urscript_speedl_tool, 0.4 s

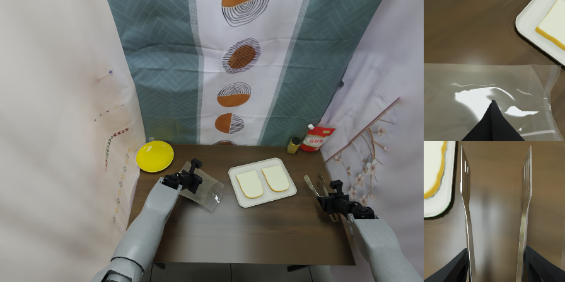R 523 929 361, -15 74 66, 97 0 23, 55. L -52 908 437, 50 73 46, 78 -15 -61, 0. Base. Camera 1003, 0 81 59, 100 -1 0

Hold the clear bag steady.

speedl(in_tool([0.001, -0.103, -0.064, -0.01, -0.14, 0.00]), a=5) # right
rq_move(100) # right
speedl(in_tool([0.000, 0.000, 0.000, 0.00, 0.00, 0.00]), a=5) # left
rq_move(255) # left
set_base([0.000, 0.000, 0.000])
